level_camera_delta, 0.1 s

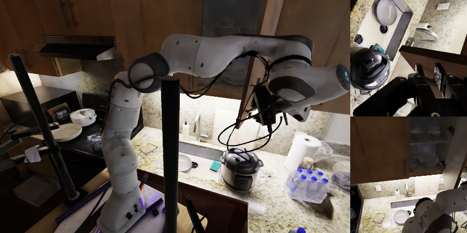R 333 336 641, -23 67 70, -15 -74 66, 22. Camera 1182, 0 48 88, 100 0 0

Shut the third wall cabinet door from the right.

R520495523500500495501
